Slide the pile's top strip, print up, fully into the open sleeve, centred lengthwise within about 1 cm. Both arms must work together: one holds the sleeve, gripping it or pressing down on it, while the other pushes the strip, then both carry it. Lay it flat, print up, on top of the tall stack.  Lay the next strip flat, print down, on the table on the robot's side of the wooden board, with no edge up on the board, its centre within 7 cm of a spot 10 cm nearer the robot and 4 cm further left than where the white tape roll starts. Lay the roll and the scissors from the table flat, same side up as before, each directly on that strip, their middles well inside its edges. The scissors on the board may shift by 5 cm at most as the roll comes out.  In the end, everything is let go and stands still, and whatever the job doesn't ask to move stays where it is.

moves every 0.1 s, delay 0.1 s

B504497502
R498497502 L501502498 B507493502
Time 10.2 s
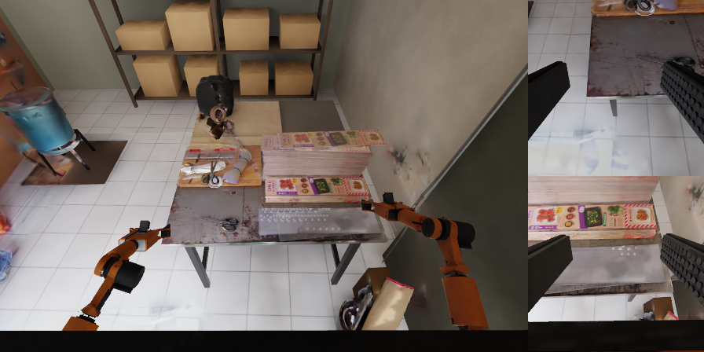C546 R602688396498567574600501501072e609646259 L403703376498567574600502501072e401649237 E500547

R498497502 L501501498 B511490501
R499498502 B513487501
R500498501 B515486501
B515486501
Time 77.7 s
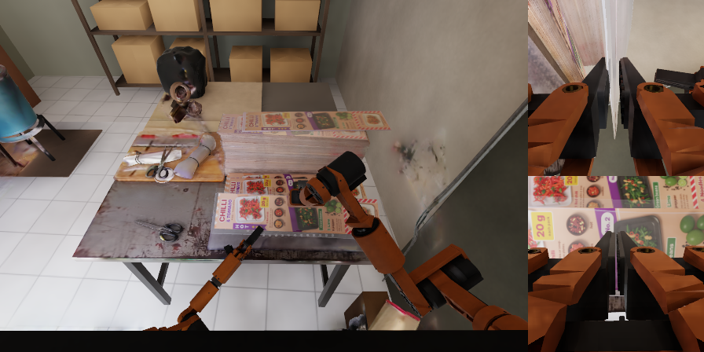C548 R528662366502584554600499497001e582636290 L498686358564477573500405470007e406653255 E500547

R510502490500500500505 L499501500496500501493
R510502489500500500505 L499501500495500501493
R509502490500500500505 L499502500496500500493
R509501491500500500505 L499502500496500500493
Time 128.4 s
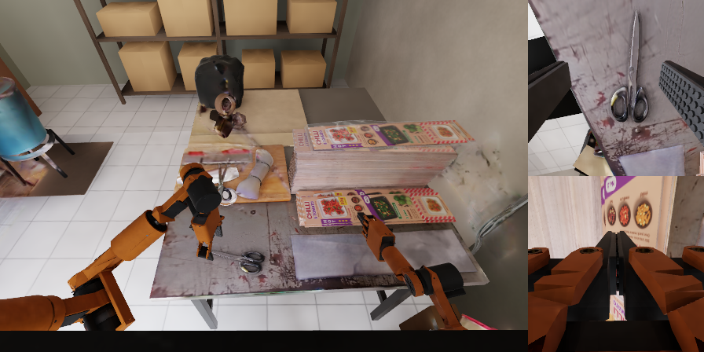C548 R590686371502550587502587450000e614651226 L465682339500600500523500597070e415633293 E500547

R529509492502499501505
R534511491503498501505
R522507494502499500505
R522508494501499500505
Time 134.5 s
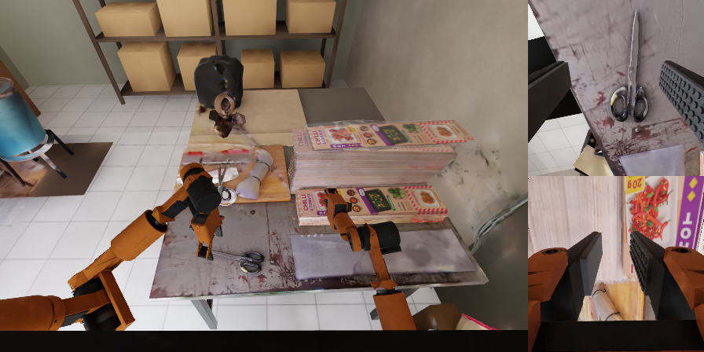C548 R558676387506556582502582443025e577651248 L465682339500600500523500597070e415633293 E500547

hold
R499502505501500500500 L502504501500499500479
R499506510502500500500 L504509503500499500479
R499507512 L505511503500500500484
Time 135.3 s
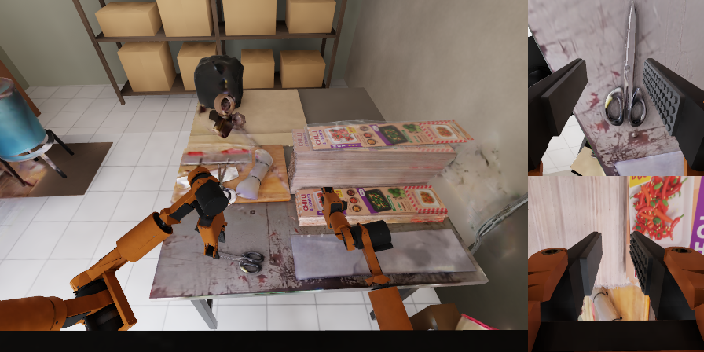C548 R557681393506553584502584446025e578650251 L468688341500600500522500598047e416634293 E500547

R499506511 L505511503
R499507511502500500500e506499508 L505510502e498498502
R499506512503500500500e506499509 L504510502e497499502
R500507512 L503510502
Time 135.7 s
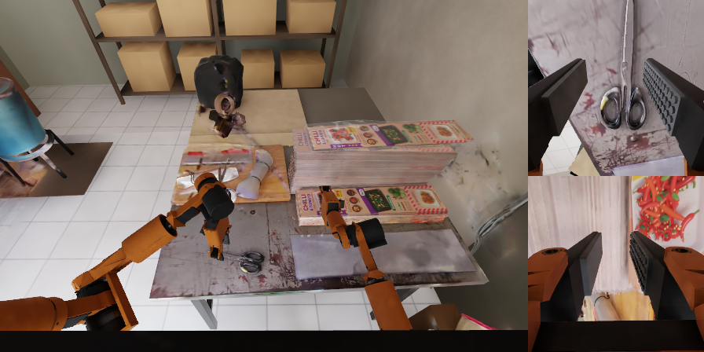C548 R556683398506550586502586450025e579650254 L470693342500600500523500597047e416634293 E500547

R499507512502500500500 L504510503
R499507512503500500500 L505510502
R499507512 L505510502
R499507512502500500500 L504510503
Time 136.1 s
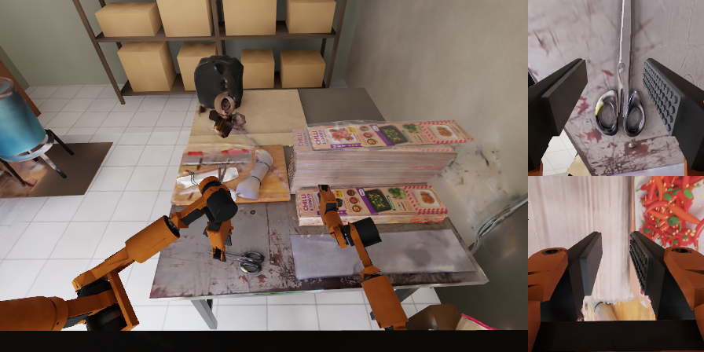C548 R557687403506548588502588452025e579649257 L472697343500600500522500598047e417634293 E500547

R499504509 L503506502
R499505507501500500500 L502507501
R499507509502500500500 L502510501
R499509511 L503512501
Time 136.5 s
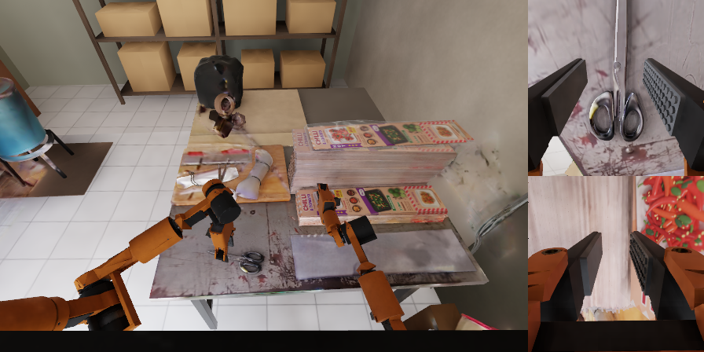C548 R557690407507545589502589454025e578648260 L473701344500600500522500598047e418634293 E500547

R499509510502499500500 L503512502
R500506506 L502511501
R501505501 L500511500
R500505499 L500510500
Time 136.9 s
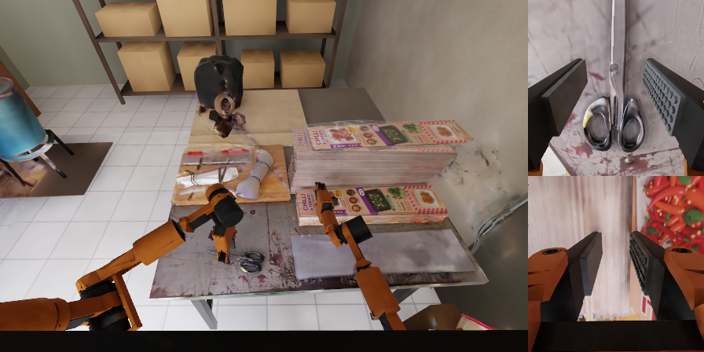C548 R556692410505543590502590457025e578647262 L473706344500600500522500598047e418634292 E500547

R500503495 L500505500
R501502492
R501503494
R500502494
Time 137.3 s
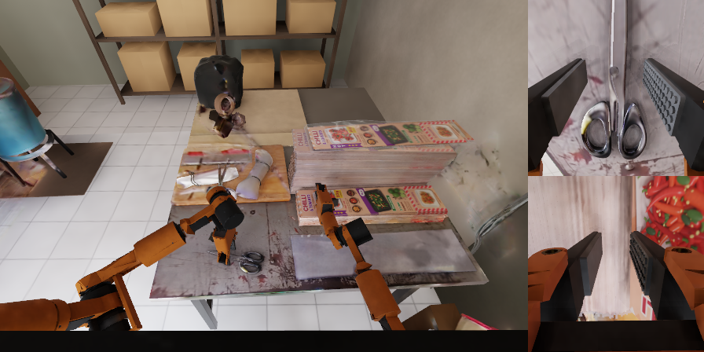C548 R556692409505542590502591458025e578648260 L473707344500600500522500598047e418634292 E500547

R500501493
R500502493e506502496
R500502494e506502497
R501501494
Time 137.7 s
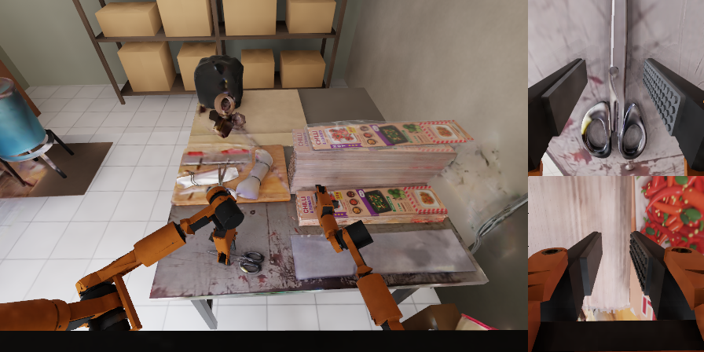C548 R555692406505542590502591458025e579649258 L473707344500600500522500598047e418634292 E500547

R501501494
R501502496
R500502497
R500501496
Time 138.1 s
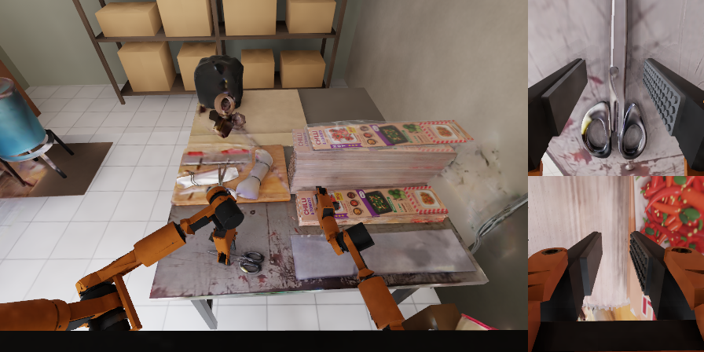C548 R556692405505542590502591458025e579649257 L473707344500600500522500598047e418634292 E500547

R501501494
R501501494
R500502495
R500502495
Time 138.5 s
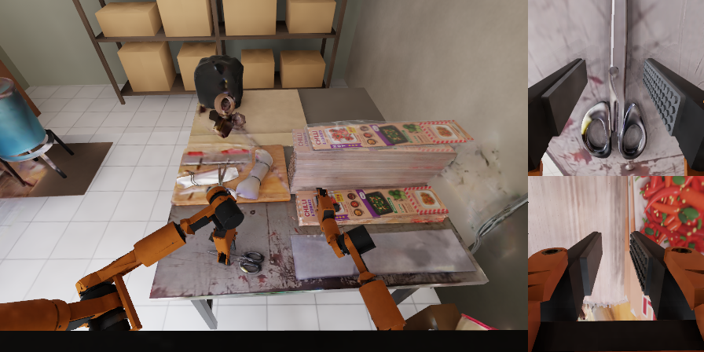C548 R556692403505542590502591458025e579650255 L473707344500600500522500598047e418634292 E500547

R501502494
R500501494
R500501496
R501502499
